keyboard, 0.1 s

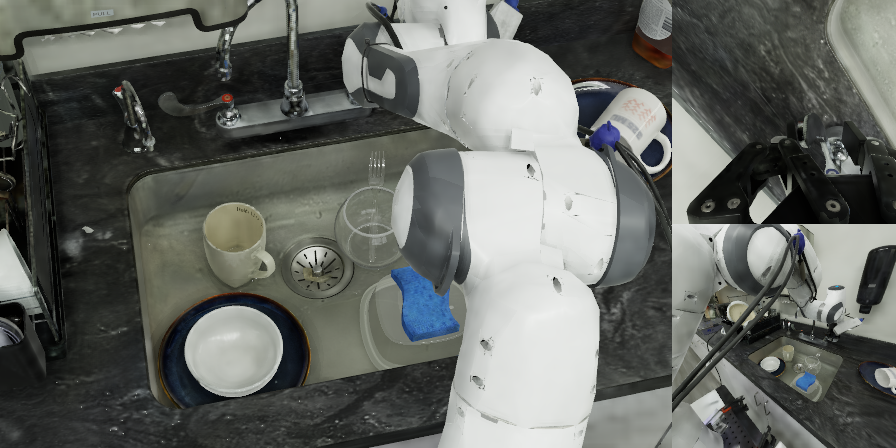R 115 1068 1029, -7 91 40, -44 34 -83, 45. Camera 1165, 0 82 58, 100 0 0

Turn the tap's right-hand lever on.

> a6 s8 e3 j1
